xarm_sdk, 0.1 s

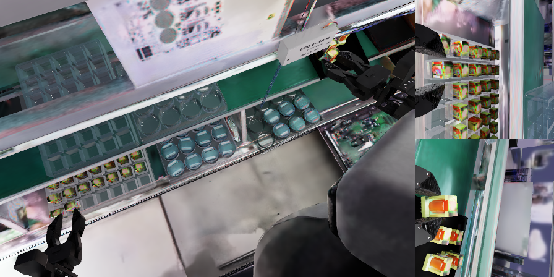R 437 -336 240, 93 20 -31, 24 -96 10, 31. L 328 574 71, 86 -3 -50, -3 -100 0, 42. Camera 163 171 852, 28 -11 -95, -38 -93 0
right.set_servo_cartesian([436.9, -335.8, 240.3, 161.4, -71.1, 31.7])
right.set_gripper_position(282)
left.set_servo_cartesian([327.9, 574.1, 71.4, 179.9, -59.8, -1.8])
left.set_gripper_position(383)

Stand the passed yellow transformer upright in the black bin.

right.set_servo_cartesian([441.2, -425.6, 237.0, 175.7, -73.6, 2.2])
right.set_gripper_position(164)
left.set_servo_cartesian([328.0, 573.9, 71.4, 180.0, -59.9, -1.9])
